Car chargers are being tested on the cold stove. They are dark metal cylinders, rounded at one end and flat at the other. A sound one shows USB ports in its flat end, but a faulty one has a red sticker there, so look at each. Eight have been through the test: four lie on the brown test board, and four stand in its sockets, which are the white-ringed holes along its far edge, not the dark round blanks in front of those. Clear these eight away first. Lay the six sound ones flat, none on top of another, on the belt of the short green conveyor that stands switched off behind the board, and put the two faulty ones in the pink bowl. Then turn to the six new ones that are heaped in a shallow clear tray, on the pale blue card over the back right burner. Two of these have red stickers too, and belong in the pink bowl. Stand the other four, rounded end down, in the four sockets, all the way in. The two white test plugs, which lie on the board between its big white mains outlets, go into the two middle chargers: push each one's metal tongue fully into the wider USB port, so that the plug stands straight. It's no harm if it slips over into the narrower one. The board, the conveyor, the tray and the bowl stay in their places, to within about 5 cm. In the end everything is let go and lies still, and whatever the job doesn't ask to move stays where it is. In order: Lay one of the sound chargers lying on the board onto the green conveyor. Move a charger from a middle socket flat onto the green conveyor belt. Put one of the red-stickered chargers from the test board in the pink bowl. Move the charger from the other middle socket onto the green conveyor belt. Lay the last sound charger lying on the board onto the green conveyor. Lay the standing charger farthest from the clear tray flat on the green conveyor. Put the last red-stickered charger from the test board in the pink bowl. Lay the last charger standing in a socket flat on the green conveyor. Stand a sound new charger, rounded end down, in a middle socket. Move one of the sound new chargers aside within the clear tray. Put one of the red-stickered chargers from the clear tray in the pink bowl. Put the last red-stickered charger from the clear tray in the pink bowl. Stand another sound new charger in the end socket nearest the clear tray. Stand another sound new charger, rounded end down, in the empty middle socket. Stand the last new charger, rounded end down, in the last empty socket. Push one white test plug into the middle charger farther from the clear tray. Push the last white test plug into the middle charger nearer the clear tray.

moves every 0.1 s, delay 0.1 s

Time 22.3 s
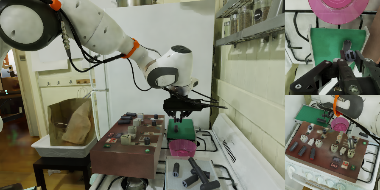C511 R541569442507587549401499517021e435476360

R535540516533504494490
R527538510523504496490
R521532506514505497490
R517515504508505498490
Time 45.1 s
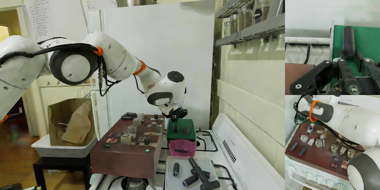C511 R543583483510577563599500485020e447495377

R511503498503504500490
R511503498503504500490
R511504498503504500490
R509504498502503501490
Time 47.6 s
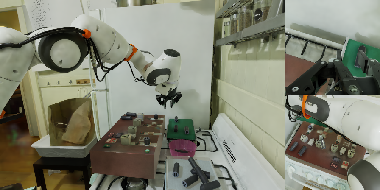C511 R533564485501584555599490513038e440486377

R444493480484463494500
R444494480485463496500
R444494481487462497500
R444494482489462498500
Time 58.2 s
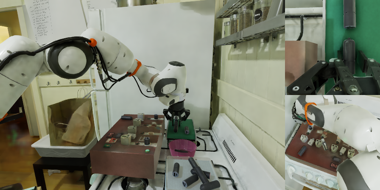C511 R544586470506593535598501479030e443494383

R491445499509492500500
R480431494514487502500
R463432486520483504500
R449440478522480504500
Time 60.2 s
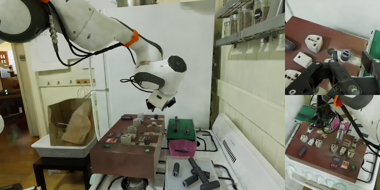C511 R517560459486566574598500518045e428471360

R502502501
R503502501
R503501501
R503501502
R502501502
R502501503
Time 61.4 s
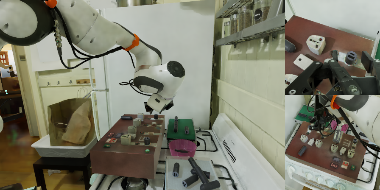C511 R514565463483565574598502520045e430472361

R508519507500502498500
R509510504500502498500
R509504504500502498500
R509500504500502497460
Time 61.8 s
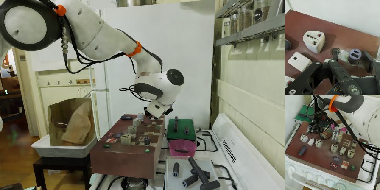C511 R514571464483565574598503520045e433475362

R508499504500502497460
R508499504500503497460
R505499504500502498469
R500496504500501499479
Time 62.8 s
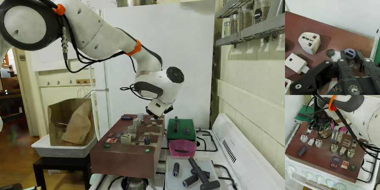C511 R516568465486565574598500519021e432474362

R500456502
R500465501
R499475500
R497486497498500503490
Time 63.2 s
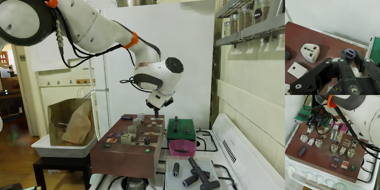C511 R517559466487565575598498519021e429472362

R495494495498500503490
R496496494497500503490
R496496494497500503490
R497496494497500502490
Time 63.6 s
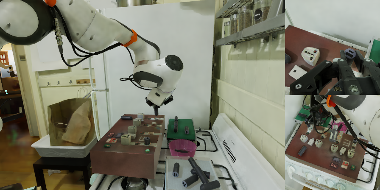C511 R517558467487565575598498518021e429472362

R498496494
R499497496
R499499497
hold
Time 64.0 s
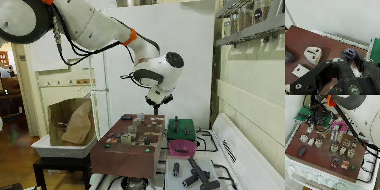C511 R516556466486566574598500518021e428471362

R499502499
R499502500
R499502500
R499502500
R499502500
R499502500
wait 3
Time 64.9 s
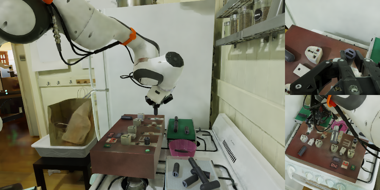C511 R516557465486566574598501519021e428471362

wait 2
R508501503502493490490
R516501506503486481490
R524503510504479472490
R532504514504476467490
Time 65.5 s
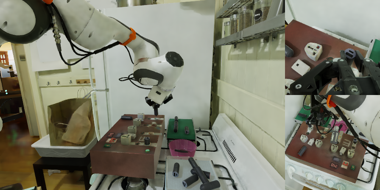C511 R516557465486567573596491527021e428471362

R536507518505474465490
R537509520505473464490
R537510521505473464490
R537510521505472464490
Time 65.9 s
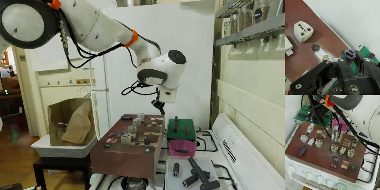C511 R523558466490570571578462550021e432474363

R536510520505472464490
R536509520504472464490
R535509519504472464490
R534509519503471464490
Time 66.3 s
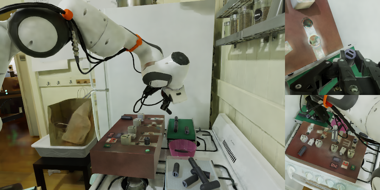C511 R530561469494572569543440567021e437478364

R534509519503471464490
R534509519502471464490
R534510519502471465490
R534510519502471465490
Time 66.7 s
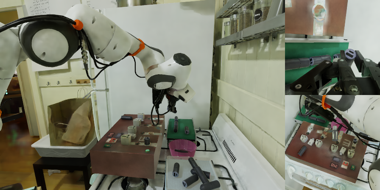C511 R536563472498574567499433574021e441483365

R534511519502471465490
R535511518501470465490
R535512518501470465490
R535512518500470465490
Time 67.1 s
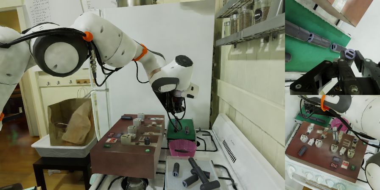C511 R542567474502576566456442568021e446488367

R536514518500470465490
R536515518500470465490
R536518518500470465490
R535520518499470465490
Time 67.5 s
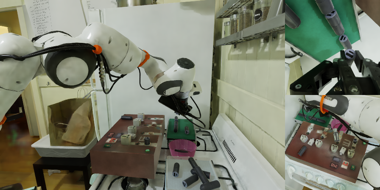C511 R548571477506577564421464550021e450494369

R532526516499472468490
R528531515499475471490
R523530512501483479490
R519528510502490487490
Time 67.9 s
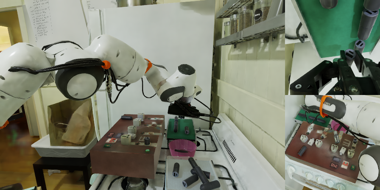C511 R553578479510578562404491526021e454501370

R516518508503496492490
R515508507503498494490
R514501507503499495490
R513500506503500496490
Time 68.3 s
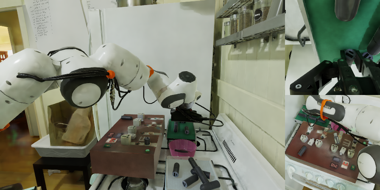C511 R555584480510577562402497520021e456506371

R512501506503500496490
R511501506503500496490
R510502505503500497490
R507502504
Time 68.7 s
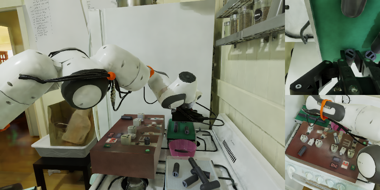C511 R556584480512576563402499520021e456507371

R504501502
R502500501
hold
hold
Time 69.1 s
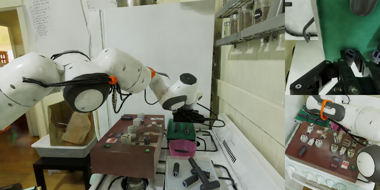C511 R558584481513575565402499520021e457509372

hold
hold
R499500499499500500514
R499500499499500500510
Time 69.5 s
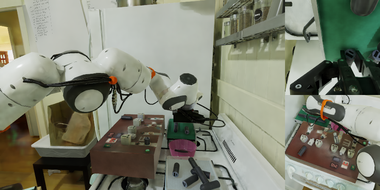C511 R558584481513575565402500520021e457509372

R499499499499500500510
hold
R497481498498498499500
R495463498497497498500
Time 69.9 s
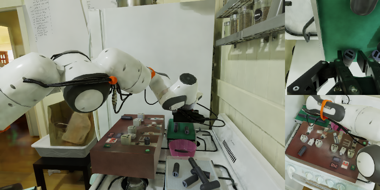C511 R558584482513575565402500520030e457508372

R477451494491490494500
R457445489485483491500
R437453483480476489514
R425464476477473488514
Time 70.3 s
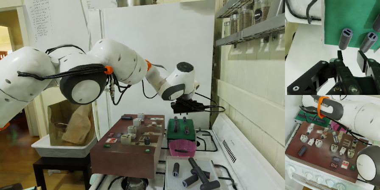C511 R555571483514577562401510510031e453502372

R419477470475471488511
R418486466474470488500
R419492464474469489500
R420494463475469490500
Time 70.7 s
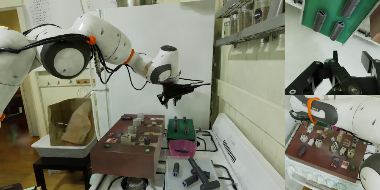C511 R536562482510587548405523478044e443487371

R422495464476468492500
R423495464476468493500
R423496464476467494500
R423496464477467495500
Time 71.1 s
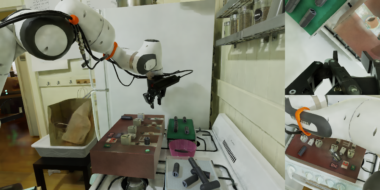C511 R515560478505595531420523444044e433477370

R422497465478467496500
R421498464479467497500
R425500465480470498500
R429502465481472499500
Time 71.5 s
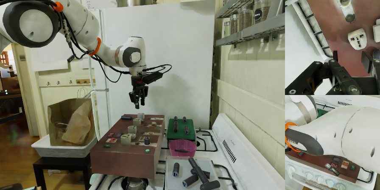C511 R493559474501599514445512417044e423470370

R451502470486481500500
R472501474491489500500
R488500478494495500500
R495500480496498500500
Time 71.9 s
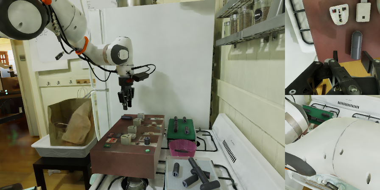C511 R479560471500600503462503408044e416467369

R496500482496499500500
R496500483496500500500
R496499486
R497498490
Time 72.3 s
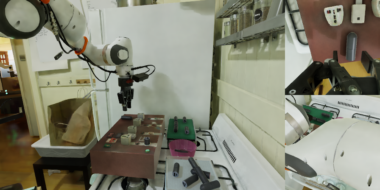C511 R479560468500600501463501407044e416466369

R498498495
R498499498
hold
hold
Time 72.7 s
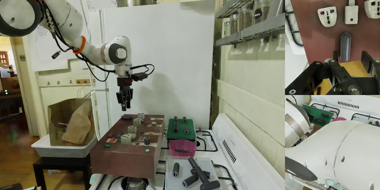C511 R478560465501600499463499407044e414465368

R500501502
R500500503
R500500503
R500500503
R500500503
R500500503
R500500503
R501514503
R503528503
R503535503
R503538504
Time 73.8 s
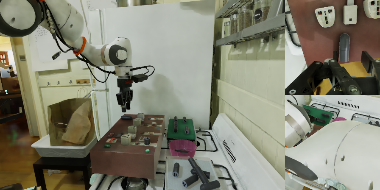C511 R478562465499600499463498407044e414466368

R503533505
R503526505501499497500
R503517505501499497500
R503510505501499496500
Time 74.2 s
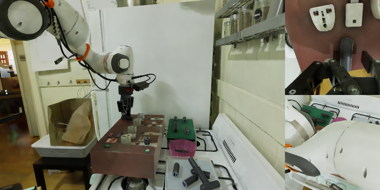C511 R478571465496600499463498407044e418467369

R504506504501499496460
R504504504501499496460
R504504504500499496460
R504504503500499496469
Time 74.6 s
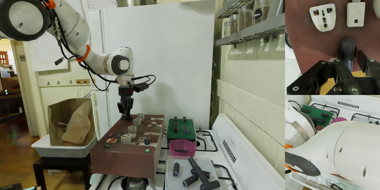C511 R478572465497600500463499407026e418468369

R502497502500500497479
R501491501500501498480
R501478500500501498480
R502465500500501499480
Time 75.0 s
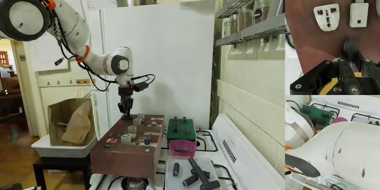C511 R478571466499600500464500407020e418467369

R501466500
R498473498
R495483497
R494489497499501503490
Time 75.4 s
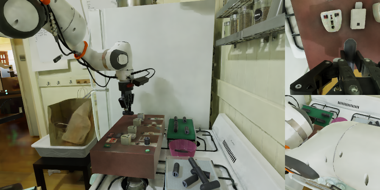C511 R480565467502600501464502407020e416466369

R493492497499501503490
R493492497499501503490
R494492498
R496493499
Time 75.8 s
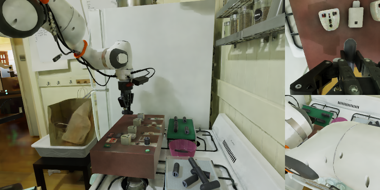C511 R479564466501600500463501407020e415466369

R498495500
hold
hold
hold
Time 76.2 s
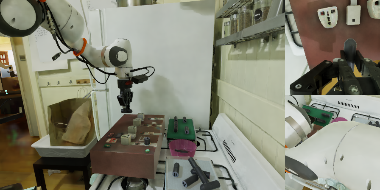C511 R478562466500600500463500407020e414466369

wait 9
R510492493
R521483486
R541480473
R557479463
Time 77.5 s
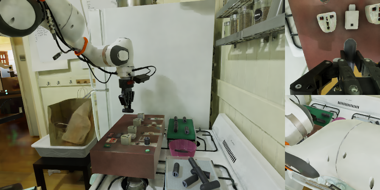C511 R482561464500600500463500407020e415466368

R567485457
R570493455
R570503457500501501490
R569512459
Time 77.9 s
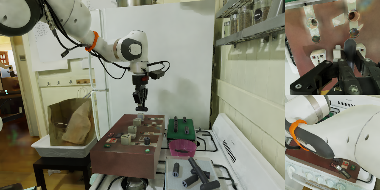C511 R501556449501600500463501407020e418467364

R570521461
R571527462
R569537464
R568544466499500500490
